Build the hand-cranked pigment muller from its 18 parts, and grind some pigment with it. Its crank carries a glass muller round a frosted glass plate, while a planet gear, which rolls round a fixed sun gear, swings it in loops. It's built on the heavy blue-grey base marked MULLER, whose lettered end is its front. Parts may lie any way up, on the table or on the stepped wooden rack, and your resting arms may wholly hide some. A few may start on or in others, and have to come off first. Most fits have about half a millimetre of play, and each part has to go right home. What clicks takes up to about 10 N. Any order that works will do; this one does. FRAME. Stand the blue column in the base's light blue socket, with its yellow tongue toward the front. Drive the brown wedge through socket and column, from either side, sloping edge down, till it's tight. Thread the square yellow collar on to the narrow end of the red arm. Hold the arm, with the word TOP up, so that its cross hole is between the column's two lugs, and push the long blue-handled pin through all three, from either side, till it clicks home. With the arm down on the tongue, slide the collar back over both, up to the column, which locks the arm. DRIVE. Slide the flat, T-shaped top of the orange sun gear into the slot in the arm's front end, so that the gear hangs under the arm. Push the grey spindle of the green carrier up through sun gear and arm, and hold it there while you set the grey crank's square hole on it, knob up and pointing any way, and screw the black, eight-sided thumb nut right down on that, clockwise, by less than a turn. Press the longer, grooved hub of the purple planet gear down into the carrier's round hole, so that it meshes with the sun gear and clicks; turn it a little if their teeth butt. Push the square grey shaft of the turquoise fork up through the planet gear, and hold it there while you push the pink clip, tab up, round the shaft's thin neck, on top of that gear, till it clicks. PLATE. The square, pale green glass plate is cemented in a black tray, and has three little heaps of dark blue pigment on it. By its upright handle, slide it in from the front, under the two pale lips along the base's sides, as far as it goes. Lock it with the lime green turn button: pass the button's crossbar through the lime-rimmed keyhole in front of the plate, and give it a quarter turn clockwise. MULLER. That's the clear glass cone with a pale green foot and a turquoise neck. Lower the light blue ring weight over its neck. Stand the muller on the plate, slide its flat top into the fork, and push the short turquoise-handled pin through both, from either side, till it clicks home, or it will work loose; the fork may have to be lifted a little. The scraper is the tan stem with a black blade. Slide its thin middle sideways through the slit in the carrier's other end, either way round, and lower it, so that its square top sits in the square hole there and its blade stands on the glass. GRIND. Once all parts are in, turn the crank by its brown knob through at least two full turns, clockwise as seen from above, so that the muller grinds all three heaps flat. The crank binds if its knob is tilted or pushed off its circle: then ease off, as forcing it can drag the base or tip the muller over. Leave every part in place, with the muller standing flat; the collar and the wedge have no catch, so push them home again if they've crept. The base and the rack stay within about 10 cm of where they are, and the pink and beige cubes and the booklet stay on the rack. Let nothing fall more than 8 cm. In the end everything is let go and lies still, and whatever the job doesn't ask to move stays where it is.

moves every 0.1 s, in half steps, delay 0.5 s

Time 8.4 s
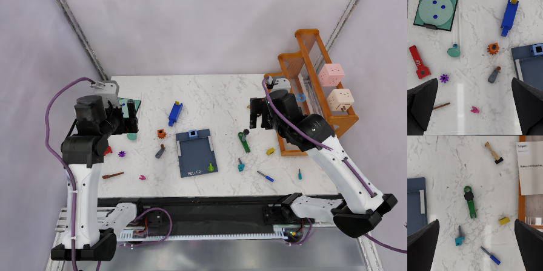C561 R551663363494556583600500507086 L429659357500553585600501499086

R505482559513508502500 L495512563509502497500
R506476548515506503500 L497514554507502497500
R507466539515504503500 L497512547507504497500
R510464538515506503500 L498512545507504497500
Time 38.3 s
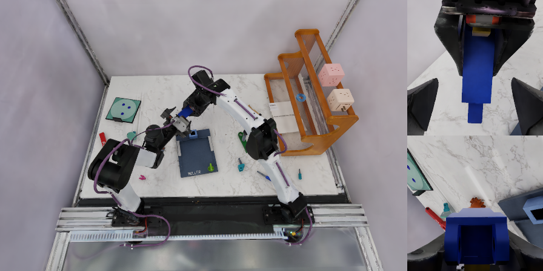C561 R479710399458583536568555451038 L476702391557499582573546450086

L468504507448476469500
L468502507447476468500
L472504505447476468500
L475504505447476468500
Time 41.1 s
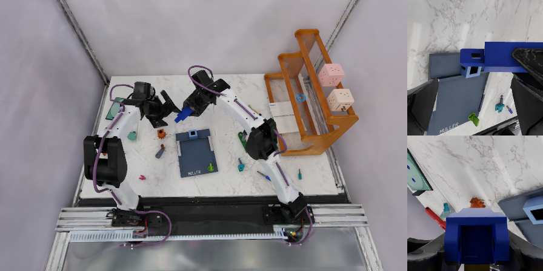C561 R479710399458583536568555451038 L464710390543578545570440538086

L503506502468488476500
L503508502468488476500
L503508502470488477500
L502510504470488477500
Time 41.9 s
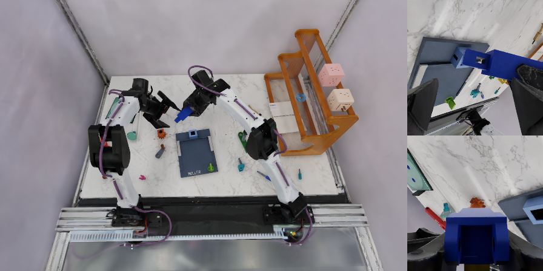C561 R479710399458583536568555451038 L464713391550581530556443560086

L499518504476490478500
L501516506478490480500
R501496498501498498490 L502508504483494483500
R501494496505496496490 L502504504486496485500
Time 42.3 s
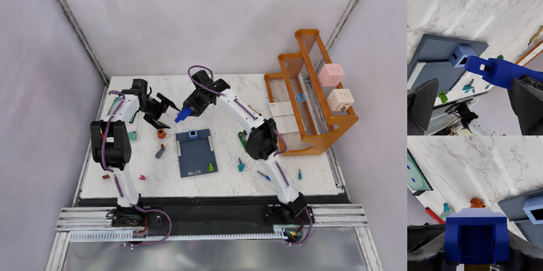C561 R479710399458583536568555451038 L464716391554581523550447569086

R502492494508494491490 L502500504489496488500
R502492490511490488490 L501498503489496488500
R505488486513488485490 L501496503491496489500
R507484486515488481490 L501496503491498489500
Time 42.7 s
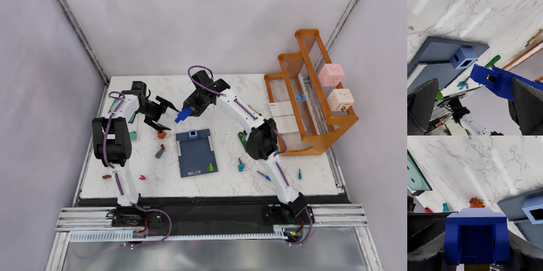C561 R480710399459584536568555451038 L463719391557580519545450574086

R511480484520486478490 L501498503492498490500
R514476483523484474490 L500498500495498494500
R516470480525480471490
R522464476530478467490
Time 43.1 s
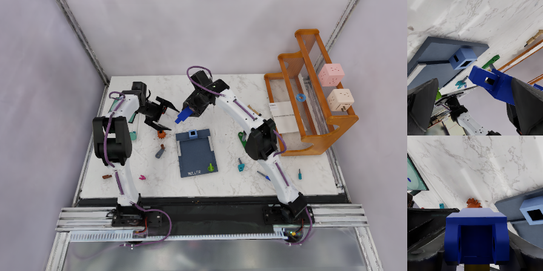C561 R479710398461584537572553456038 L464719391558580518543451576086

R524454475534476465490
R527444475538476463490
R526440477540476464490
R528442478541476462490
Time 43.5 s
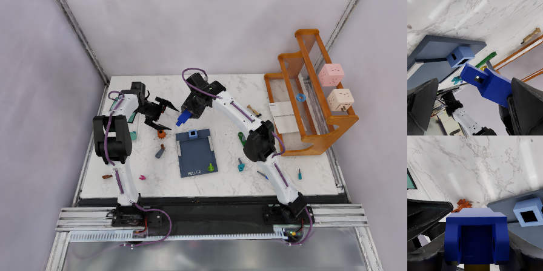C561 R479711396467585541581548466038 L463719392561578516541452578086

R528450481539476461490
R529452486542476461490
R528452488542476461490
R530452489542476461490
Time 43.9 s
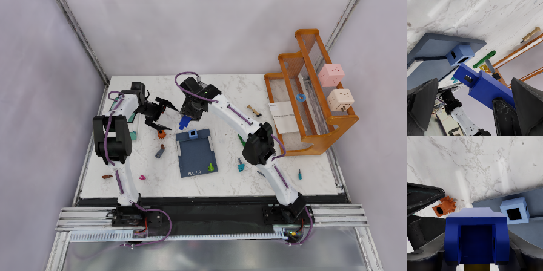C561 R480709391475584548592537484038 L464719392561578516540452578086

R525462493540480467490
R525474495537482472490
R522492503530490482490
R518498513523496492490
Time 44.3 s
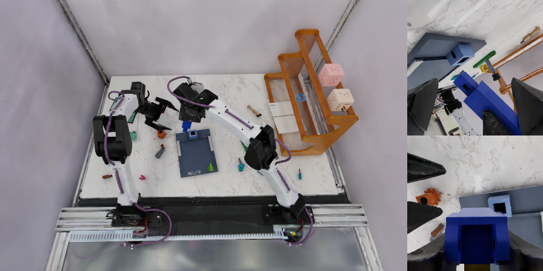C561 R481707386483581556598520502038 L464719392561578516540452578086

R512496518518502498490
R510492517516504501490
R510482514515504503490
R512484511512504504490
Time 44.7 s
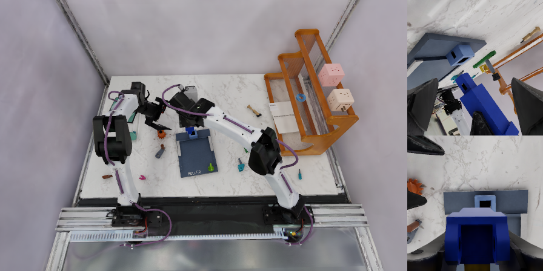C561 R483708382487576564599503517038 L464719392561578516540452578086

R513484509510504502490
R514486507510506502490
R515492506509506501490
R517496504507506500490
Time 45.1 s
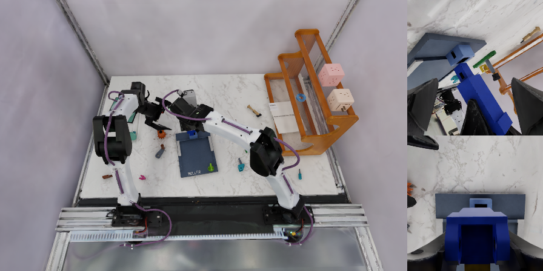C561 R483712383488574566598500518038 L464719392561578516540452578086

R517494504507504500490
R518496503506504499490
R518494503506504499490
R518494503504504498490
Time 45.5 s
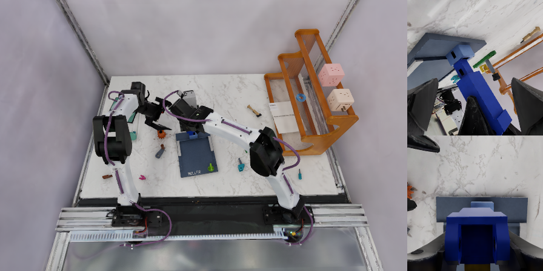C561 R482713383487573568598501518038 L464719392561578516540452578086

R519494501504504498490
R517494500504504498490
R516494501504504498490
R516494501
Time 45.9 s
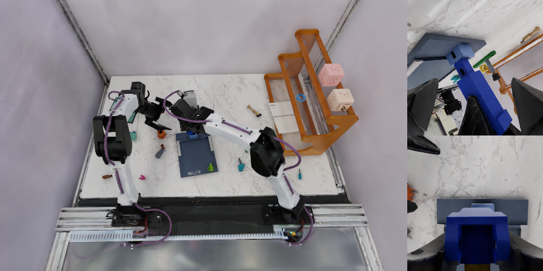C561 R482713384486572568598502518038 L464719392561578516540452578086

R512496501
R509496501
R505496503
R503496502
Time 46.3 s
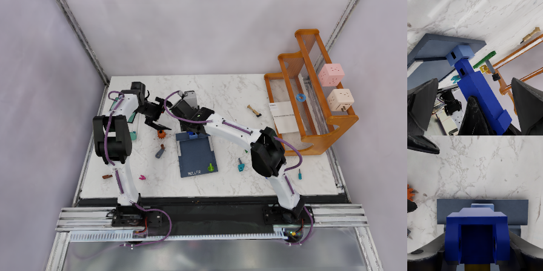C561 R483713384486571569598502517038 L463719392561578516540452578086

R500496500
R498494499
R498496499
R500496500
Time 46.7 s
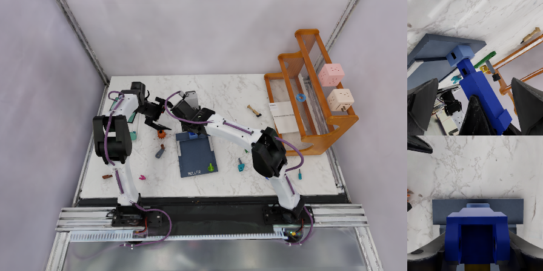C561 R484713384488570570599501516038 L463719392561578516540452578086

R500496500
R498496499
R498496499
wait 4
R500498500
hold
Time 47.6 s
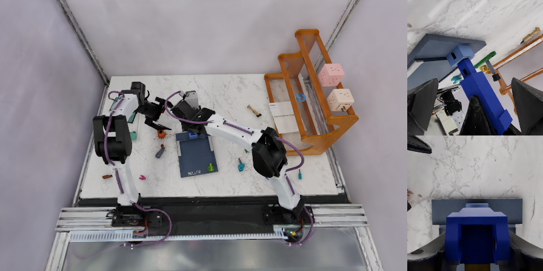C561 R484712384488570570599501516038 L463719392561578516540452578086

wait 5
R502502501
R503502499
R503504499
R501506498
R500508500
R497510501
R497510501
R496510502
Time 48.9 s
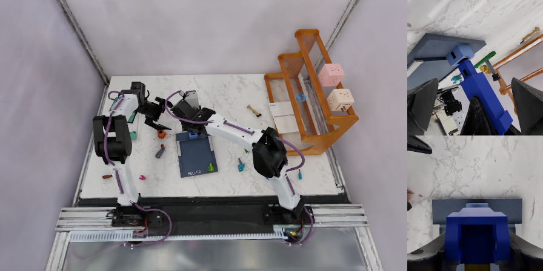C561 R485712383488570570599501516038 L463719392561578516540452578086

R495510504
R495514504
R495514504
R496514502
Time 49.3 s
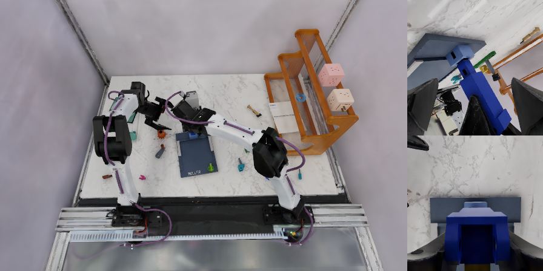C561 R485713383488571570599500516038 L463719392561578516540452578086

R496514502
R496512502
R496512502
R495514504
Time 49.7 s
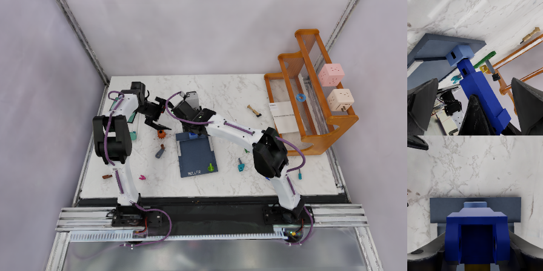C561 R485713383488570570599500517038 L463719392561578516540452578086

R500500500
R500500500
hold
hold
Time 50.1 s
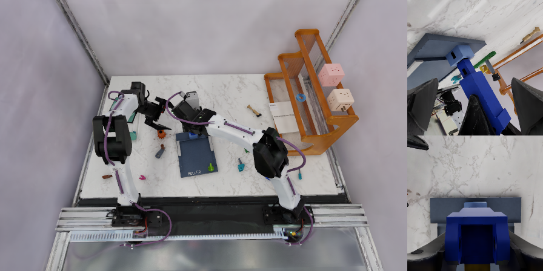C561 R485713383488570570599501517038 L463719392561578516540452578086

R504498505501502498490
R506496512502504497490
R494494508502502501490
R481492506500500507490
R481490506502500508490
R483490507502500508490
R494492513503502502490
R506494516504504498490
R506494516504504498490
R505492518504504498490
R491490513505502503490
R482490509504500508490
R477488508503500509490
R480490508503500509490
R481492506503500507490
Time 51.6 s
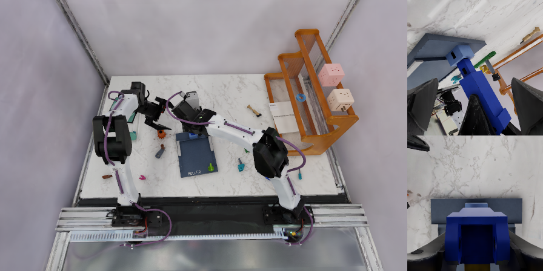C561 R485713383488570570599501516038 L463719392561578516540452578086

R488496506502502504490
R495500507500502500490
R503502507501502498490
R504504508501502496490
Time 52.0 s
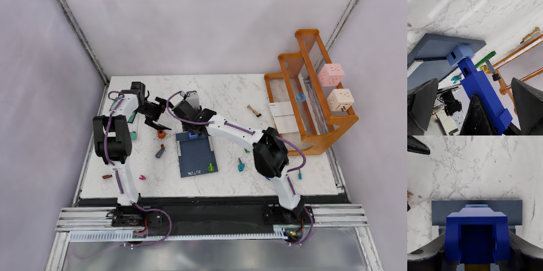C561 R485712384487569571599502516038 L463719392561578516540452578086

R502508501498502496490
R501512496496500495490
R501514496
R499512497
R498512499
R500512500
R500512500
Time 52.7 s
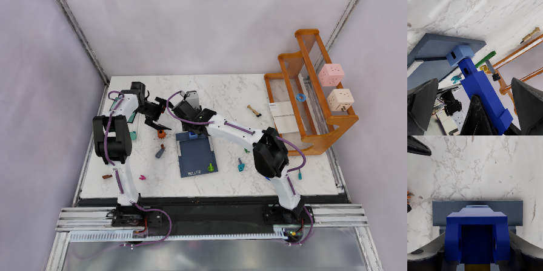C561 R485712384487569571599502516038 L463719392561578516540452578086

R500512500
R498510499
R497510501
R496508502
R499508502
R502504501
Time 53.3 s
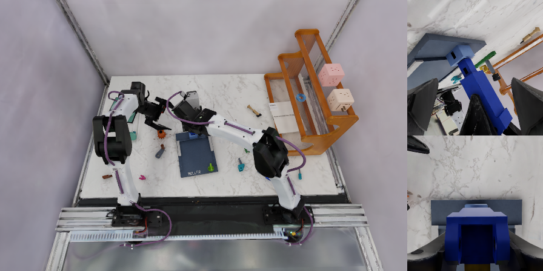C561 R485713384487570570599501516038 L463719392561578516540452578086

hold
hold
hold
hold
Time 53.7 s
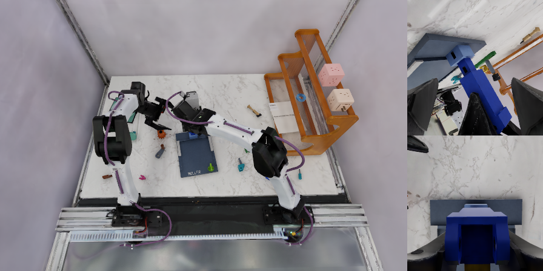C561 R485713384488570570599500516038 L463719392561578516540452578086

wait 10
R500504500
R500504500
R500506500
R500506500
R500508500
R501508498
hold
R503492499
R503492499
R503492499
R501492498
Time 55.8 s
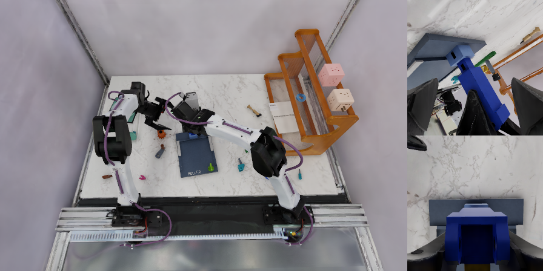C561 R485716384489571569599500516038 L463719392561578516540452578086

R501492498
R503492499
R503490499
R503488499
R503488499
R503488499
R503488499
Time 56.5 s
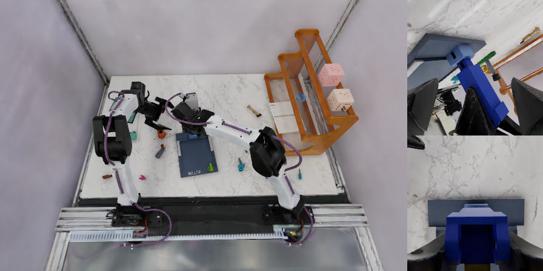C561 R485716384489571569599500516038 L463719392561578516540452578086

R501488498
R501488498
R500500500
R500500500
R500504500
R500506500
R499504502
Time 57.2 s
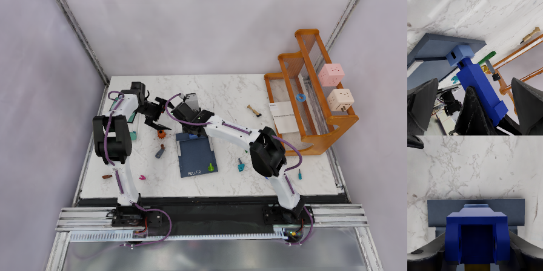C561 R485716384489571570599500516038 L463719392561578516540452578086

R499512502
R499516502
R499520502
R499524502
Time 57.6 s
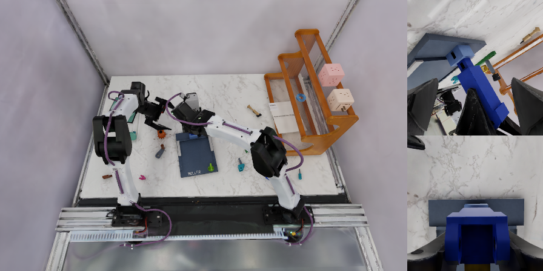C561 R485715384488571570599501516038 L463719392561578516540452578086

R499526502
R499524502
R499526502
R499528502
R500528500
R497524501
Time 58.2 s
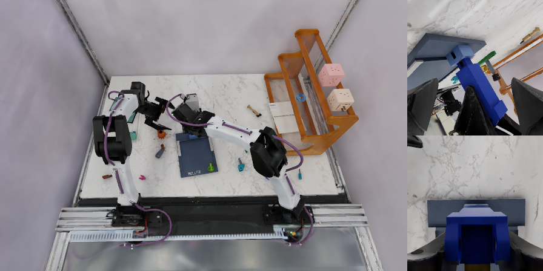C561 R485717384488570570599501516038 L463719392561578516540452578086

R497518501
R497514501
R499516502
R499514502
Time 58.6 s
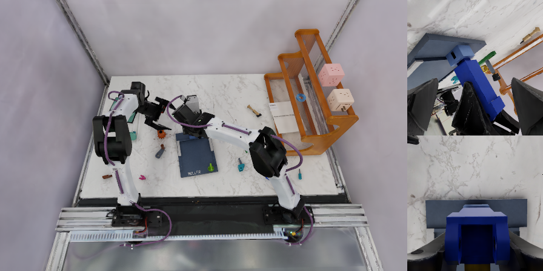C561 R485719384488570570599501516038 L463719392561578516540452578086

R499514502
R499514502
R499514502
R499514502
R498514499
R498514499
R498514499
R500512500
R500508500
R500506500
R500506500
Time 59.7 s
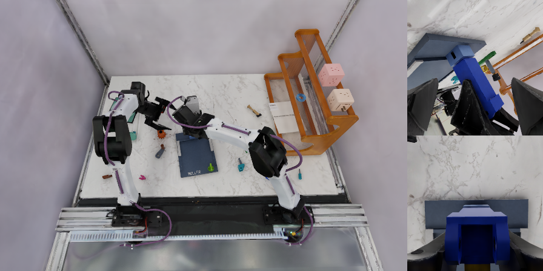C561 R485720384488570570599501516038 L463719392561578516540452578086

R500506500
R500504500
R500506500
R500506500
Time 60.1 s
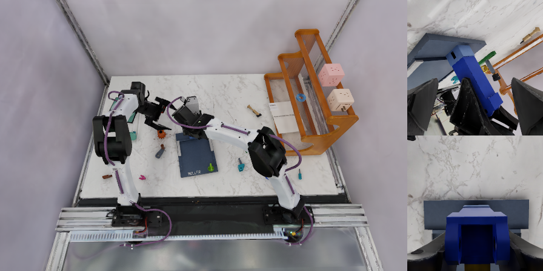C561 R485721384488570570599500516038 L463719392561578516540452578086

R500500500
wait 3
R497494501502500501490
R496488502
R496488502503500502514
R498488503503500502514
R498488503503500502513
R496486502
R497484501
R497484501
R497484501
R497484501
R498486499
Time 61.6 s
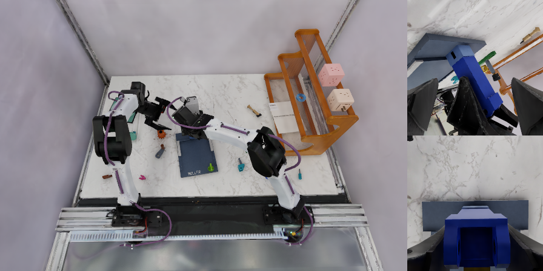C561 R485721384489570571599500516050 L463719392561578516540452578086

R498486499
R498486499
R498486499
R498488499
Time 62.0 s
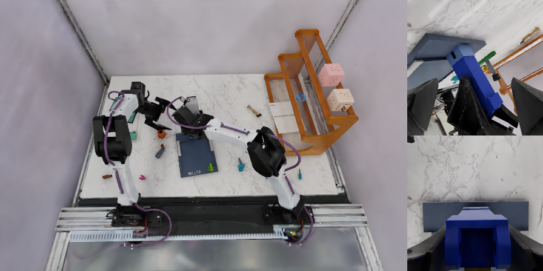C561 R485721384489570571599500516050 L463719392561578516540452578086

R498488499
R498488499
R498488499
R498492499
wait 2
R498504499
R498504499
R498504499
R498504499
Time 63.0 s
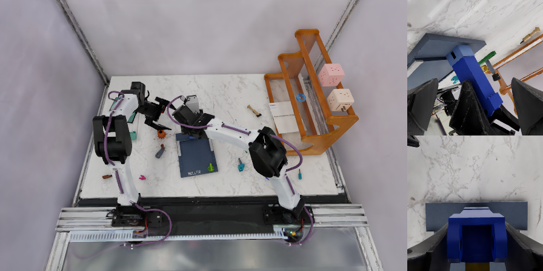C561 R485719384488569572599501516050 L463719392561578516540452578086

R498504499
R500504500
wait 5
R501488496 L493494493499496504460
R503472492 L484488484497492508460
R502458490 L468474466496486517460
R504444488 L453460455494478523485
R498442492 L438456442491472530490
R495446494504502505500 L430462437489468534500
R493458495 L435478443486472531500
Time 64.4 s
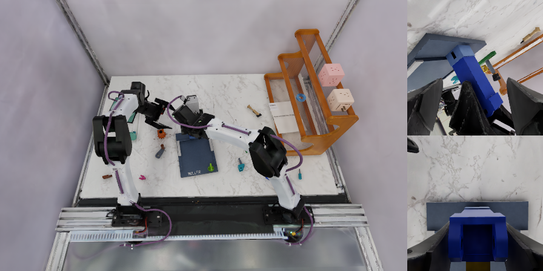C561 R485719384488569571599501516050 L463719391560578516540453578048

R493468495 L433496439483472532500
R493472495 L428508435482470533500
R491472496 L432514433481472531500
R492472497 L427514433483472532500
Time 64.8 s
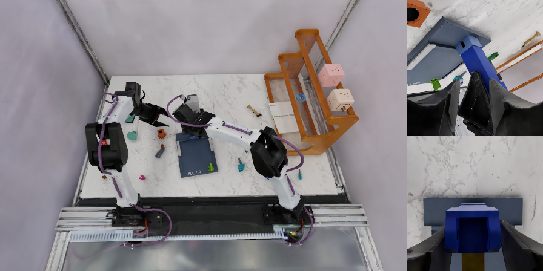C561 R486716383489570570599499516050 L457711384550584522537457582033

R496478499 L425516433484472533500
R502486501 L423522432484472533500
R505494503 L421526428483472535500
R504500505 L420526430485474536500
